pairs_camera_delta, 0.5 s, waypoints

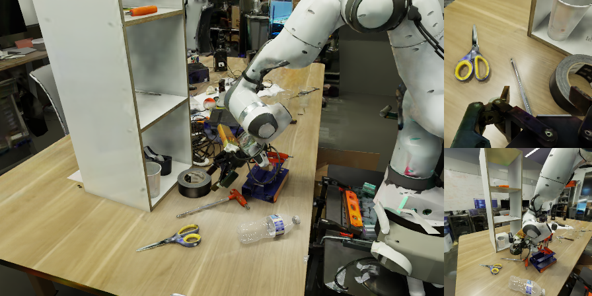R -42 115 1054, -70 67 24, -19 -50 84, 83. Camera 726, 0 -87 -50

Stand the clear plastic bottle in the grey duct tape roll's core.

position x=+198 y=+35 z=-96 rotation rx=-3.3 ry=+4.0 rz=-21.3 grip=-1
